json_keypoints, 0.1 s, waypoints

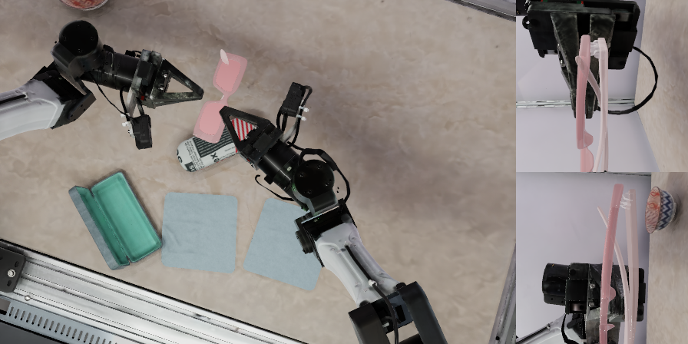R 359 18 195, 42 91 -1, 5 -3 -100, 3. L 379 82 183, 6 -100 -4, -2 4 -100, 0. Camera 165 -94 1125, 13 4 -99, 31 -95 0
{"right": {"points": [308.8, -90.7, 195.7, 358.8, 18.5, 206.5, 360.0, 17.8, 183.2]}, "left": {"points": [372.6, 202.0, 188.1, 378.9, 82.7, 172.7, 379.4, 81.9, 192.7]}}

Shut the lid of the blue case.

{"right": {"points": [270.9, -59.0, 175.7, 281.5, 59.0, 154.2, 285.7, 53.5, 135.5]}, "left": {"points": [325.5, 215.1, 217.5, 339.6, 104.0, 173.2, 343.0, 98.6, 192.3]}}
